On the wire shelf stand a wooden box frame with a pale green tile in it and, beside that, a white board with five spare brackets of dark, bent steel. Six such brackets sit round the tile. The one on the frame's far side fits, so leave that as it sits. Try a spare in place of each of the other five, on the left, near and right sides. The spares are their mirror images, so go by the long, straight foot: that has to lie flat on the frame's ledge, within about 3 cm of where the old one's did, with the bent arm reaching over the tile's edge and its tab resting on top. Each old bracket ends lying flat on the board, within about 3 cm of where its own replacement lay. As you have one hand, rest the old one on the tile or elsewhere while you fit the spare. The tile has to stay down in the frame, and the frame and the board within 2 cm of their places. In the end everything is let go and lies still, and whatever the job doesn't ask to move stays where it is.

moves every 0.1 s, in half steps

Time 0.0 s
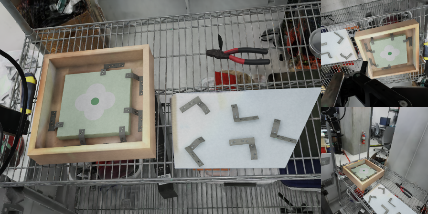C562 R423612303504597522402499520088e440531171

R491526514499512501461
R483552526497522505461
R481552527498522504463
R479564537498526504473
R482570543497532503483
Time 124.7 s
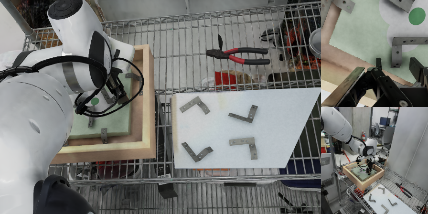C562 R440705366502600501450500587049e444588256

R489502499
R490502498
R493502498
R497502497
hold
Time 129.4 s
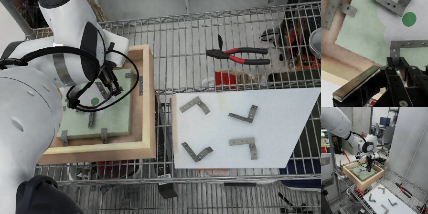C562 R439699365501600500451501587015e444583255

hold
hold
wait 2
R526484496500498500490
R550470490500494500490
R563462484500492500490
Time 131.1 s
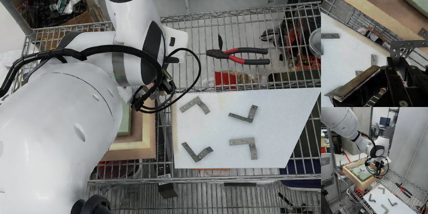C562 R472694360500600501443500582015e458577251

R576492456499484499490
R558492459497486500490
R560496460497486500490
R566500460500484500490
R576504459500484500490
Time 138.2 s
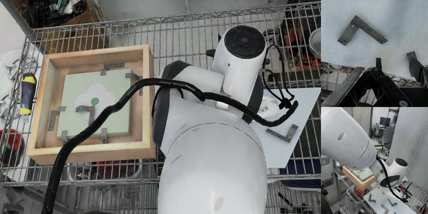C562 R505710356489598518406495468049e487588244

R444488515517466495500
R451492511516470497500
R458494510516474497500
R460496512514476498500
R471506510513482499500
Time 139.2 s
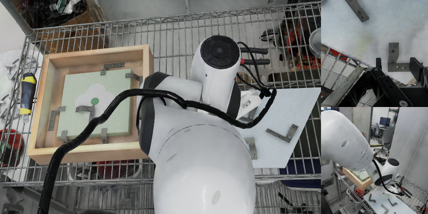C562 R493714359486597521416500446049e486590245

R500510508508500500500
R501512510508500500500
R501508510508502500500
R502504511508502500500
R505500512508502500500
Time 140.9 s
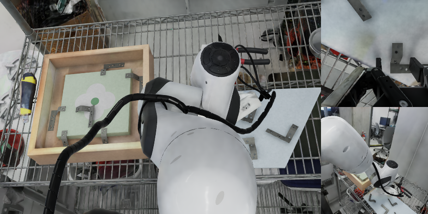C562 R493715360487596525416502446049e487591245

hold
hold
hold
R500500497500500500460
R500500497500500500460
R500500497500500500460
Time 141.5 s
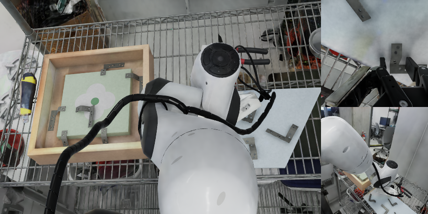C562 R493716360486596525416502446033e487591245

R500498500500500500463
R500486500500500500472
R500476500500500500481
R501460499500500500485
R502446496499500499485
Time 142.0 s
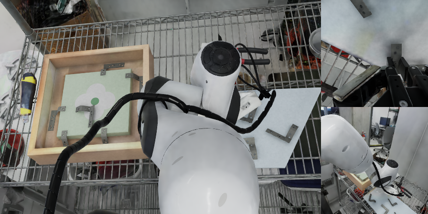C562 R493713361486595526416502447015e487590245

R502454493497500500485
R501468489
R498484486
R497494484493500501490
R495496486493500501490
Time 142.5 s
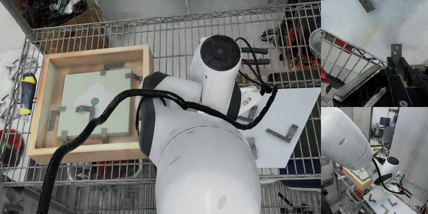C562 R494709361486595527416503446015e487587244

R498494489
R499494493
R500494497
hold
hold
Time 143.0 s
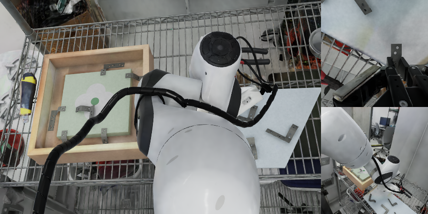C562 R493708360486596525416502446015e487586244

hold
hold
hold
hold
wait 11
R490488498498516504490
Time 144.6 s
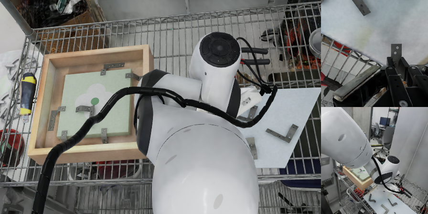C562 R493708359486596524415501447015e486586244

R478476493494530508490
R467466490490542509490
R459460481485546510490
R455458473485548510490
R457458466482550510490
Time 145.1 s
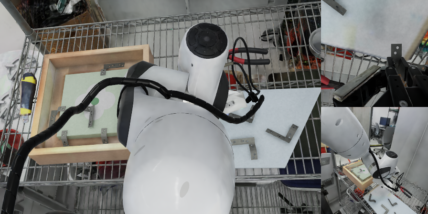C562 R487703360486596524404493472015e482581244

R458458462481550512490
R458460459481550512490
R458462459480550510490
R458466459481550509490
R457476461481550509490
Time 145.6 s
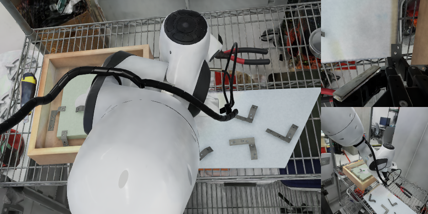C562 R480695358486597519401485506015e475573244

R456484459481550509490
R456490459481550509490
R457494461481550509490
R455496462481550509490
R455496462480550507490
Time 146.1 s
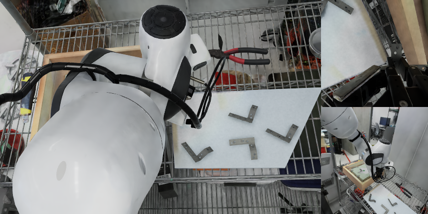C562 R473692355486598515410481539015e468568243

R455496462481550506490
R454496463481550506490
R454496463481550506490
R455498462481550506490
R455500462481550506490
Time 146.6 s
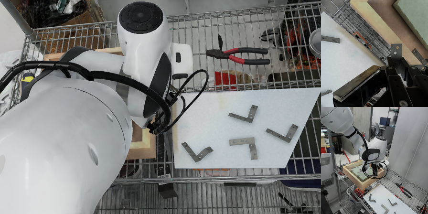C562 R465691352487599511429483569015e461565243

R455502462481550506490
R455506462480550504490
R455508462480550504490
R455510462480550504490
R454514460480550504490
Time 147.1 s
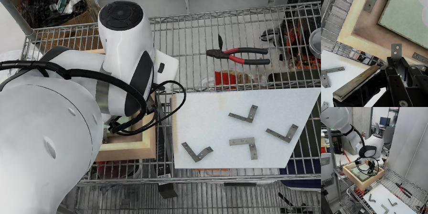C562 R458690349487599506457488589015e455563243

R454518460481550503490
R455522462480550502490
R455534462480550502490
R455546462480550502490
R471560467483538502490
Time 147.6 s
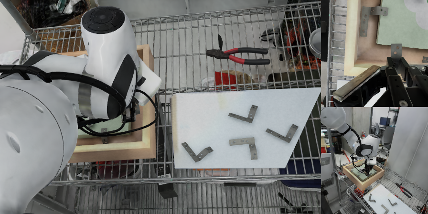C562 R451693345487599502489496599015e450564244

R487568474486526502490
R498570480489516502490
R504560486493510501490
R502554493496504501490
R499548501
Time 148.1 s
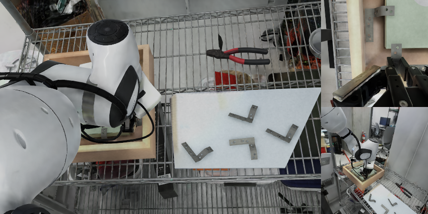C562 R451700342487599498499502600015e449566246

R496546504
R495546507
R495542507
R495542507
R493542507
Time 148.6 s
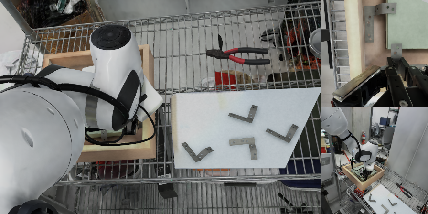C562 R451704341487599498500502600015e449568247

R493540507
R493536507
R493532507
R493528507
R491526505
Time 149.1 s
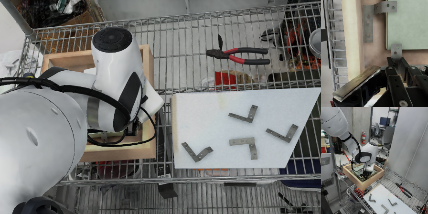C562 R451706342487599498500502600015e449569248

R491524505
R493518504
R496510504
hold
hold
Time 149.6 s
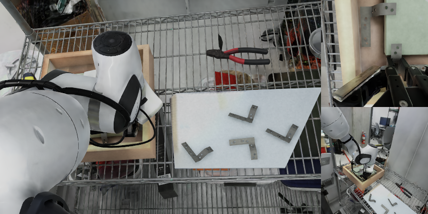C562 R450709343487599498499502600015e449572249

R503498497
R503498497
R502498496
R500498497
R499498496
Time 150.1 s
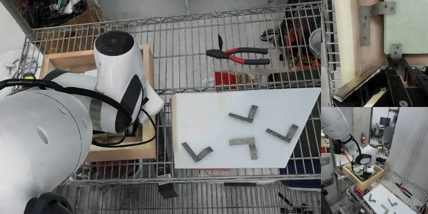C562 R450709343486599498499502600015e450572249

R499498496
R500498497
R502498496
R502498496
R502498496
R502498496
R502498496
R502498496
R502498496
R502498496
R502498496
R502498496500500500525
R502496496500500500525
R500486497500500500525
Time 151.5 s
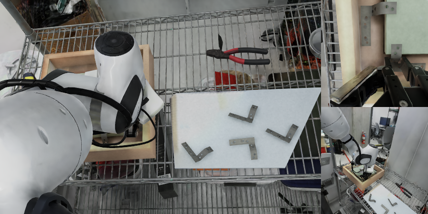C562 R450709343486599498499502600027e450572249

R500474497500500500517
R499458501500500500508
R500448503
R498454528501500499510
R498464555503500497510
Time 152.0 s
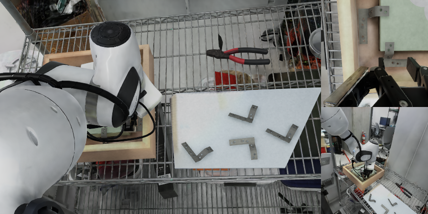C562 R451702345486599500498499600046e450569248

R500480554503502497508
R497496572503502497500
R498510588504502496500
R497518605506504495500
R495524617506504495500
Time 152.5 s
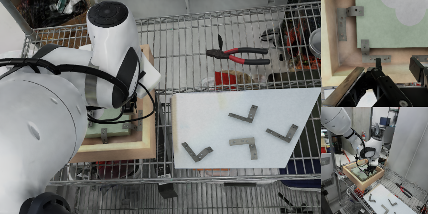C562 R451698357487599505497494600050e450573250

R493528621507504493500
R494528623507504493500
R495528593505506493500
R495532585503506495500
R494536578503506495500
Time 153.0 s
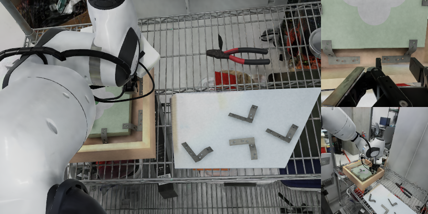C562 R451699372489599510497490599050e449586256

R494536575503504495500
R493534565503504495500
R493540549502504496500
R491542535502506496500
R493540525500506497500
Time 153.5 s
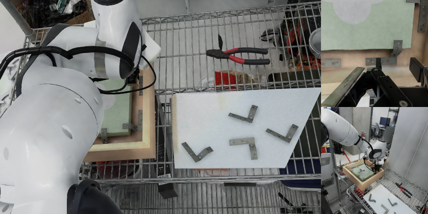C562 R451703380490599512497487599050e449597259

R492538518499504496500
R492530515
R492528512
R491530511
R491532508497506497500
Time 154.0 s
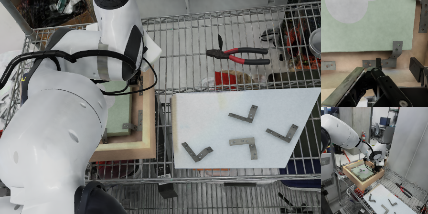C562 R451707381490599513497487599050e449602259

R491528508497506497500
R493522507497506497500
R493516507
R491514505
R491512505
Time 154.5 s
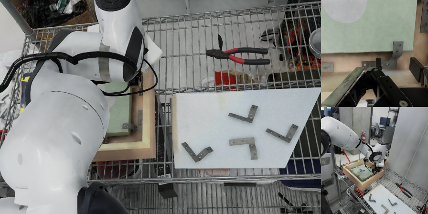C562 R451708381490599512497487599050e449604260

R490514504
R491512505
R494508508
R498502507
R502496506
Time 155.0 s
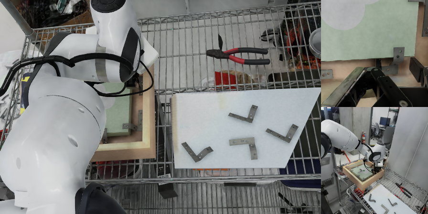C562 R450711382492599512499488599050e448607260

R504496502
R503496500
hold
hold
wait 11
R499500499501498501460
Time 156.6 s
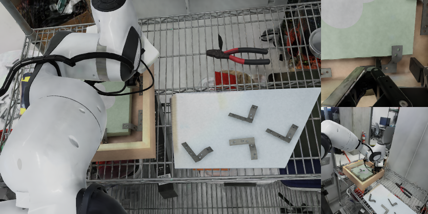C562 R450710382492599512499488599049e448608260

R500498497501498501460
R501498499500498500460
R500496500501498499462
R500480503501498499472
R499466501501498499481
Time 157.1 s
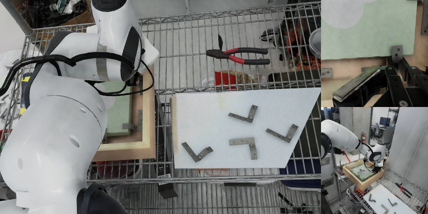C562 R450710382491599512499488599015e448607260

R492448500501498499485
R482436495501498499485
R459442481499500487485
R441452467499502474490
R429472456499504463490
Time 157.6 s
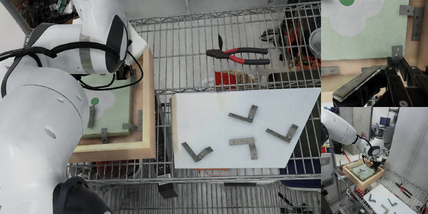C562 R445700381496599511497488599015e444598259

R432486454501506459490
R444494456502508463490
R472494469503508473490
R489500478505506479490
R499502487505506482490
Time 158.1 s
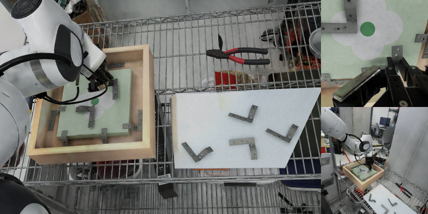C562 R434700373514598510496490599015e431590256

R498506491507506483490
R490506495505506485490
R489502499506504489490
R491502505506504492490
R497506508506504495490
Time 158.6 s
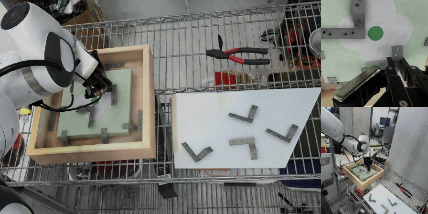C562 R433702371520597509497491600015e428589255

R501510513507502496490
R502514514507502496490
R501512516507502496490
R499508517507502496490
R498506518507502496490
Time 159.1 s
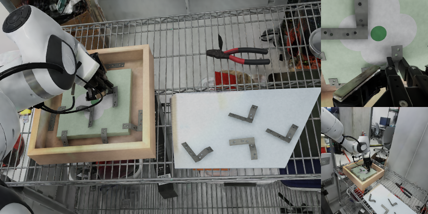C562 R433704370521597509497491600015e428590255

R496504520507502496490
R496504520507502496490
R496504520507502496490
R496504517507502496490
R496504514
R499502511
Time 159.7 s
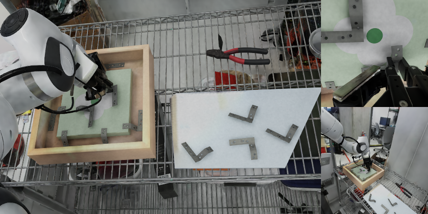C562 R433704371522597512497488599015e427590255

R500500508
R501498507
R501498504
hold
hold
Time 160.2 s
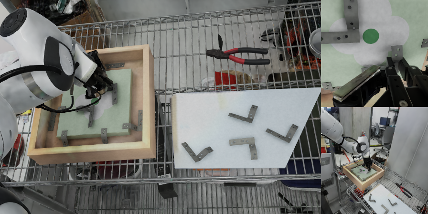C562 R433704372523597513497487599015e426591255

hold
hold
R500500497499500501525
R500500497499500501525
R500490497499500501525
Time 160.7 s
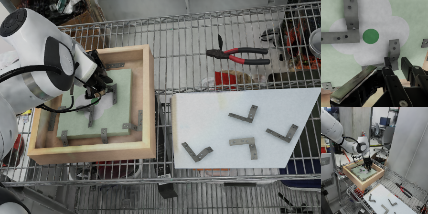C562 R433704373523597513497487599028e426591255

R500480497499500501516
R499464496499500501507
R499450493
R479452473492502509510
R460460452486502518510
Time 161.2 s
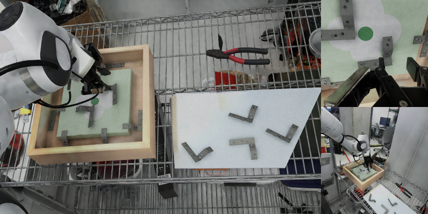C562 R432700374522597514498486599045e427589255

R436476431480502526509
R421492418478502533500
R423498416478500533500
R433502418480500531500
R443504424481498527500
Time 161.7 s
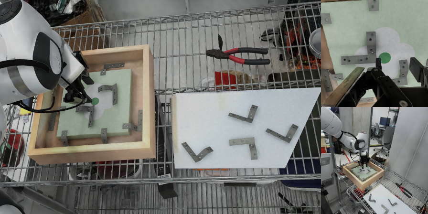C562 R420700365507600505503495600050e428585254

R453502432484498525500
R464498444488498519500
R476502455491496514500
R484504464492496509500
R488506468494496508500
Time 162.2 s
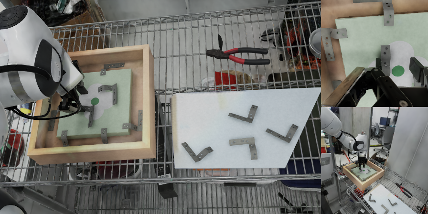C562 R415703361501600501504499600050e429584253

R489508472494496508500
R490506477495496510500
R490510480497496508500
R493512483497496508500
R491514484498496507500
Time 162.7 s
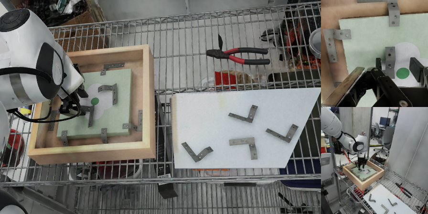C562 R415705359501600499504501600050e429584254

R491512487498496507500
R489508488498496507500
R491504490500496508500
R491502492500496508500
R491500492500496508500
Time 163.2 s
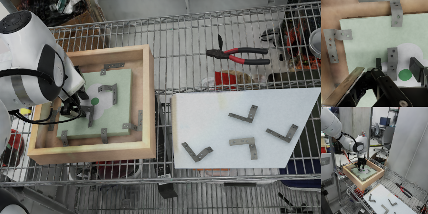C562 R415706358500600499504501600050e429585254

R491500492500496508500
R493500493500496506500
R496500493
R498498494
R498496494
